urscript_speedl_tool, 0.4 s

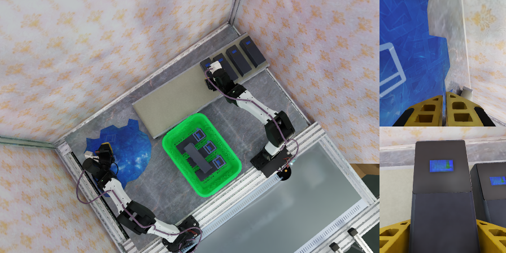R 123 1309 425, -30 74 60, 88 -3 47, 56. L -416 1363 84, -9 58 81, -9 -82 57, 1. Camera 1424, 0 99 13, 100 0 0

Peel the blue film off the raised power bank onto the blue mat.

speedl(in_tool([-0.010, 0.000, 0.010, 0.00, 0.01, 0.00]), a=5) # right
rq_move(216) # right
speedl(in_tool([0.004, -0.016, 0.008, 0.00, 0.00, 0.00]), a=5) # left
rq_move(255) # left
